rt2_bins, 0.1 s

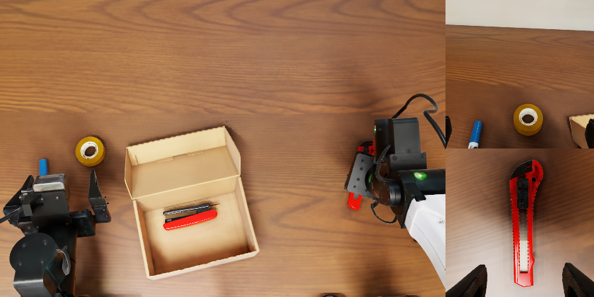R 261 -255 85, 34 -10 -93, -28 -96 0, 51. L 232 275 157, 95 12 -29, 11 -99 -6, 93. Camera 24 36 908, 33 -3 -94, 0 -100 3

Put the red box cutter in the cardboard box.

0 128 128 128 128 128 128 112 128 128 128 128 128 128 2
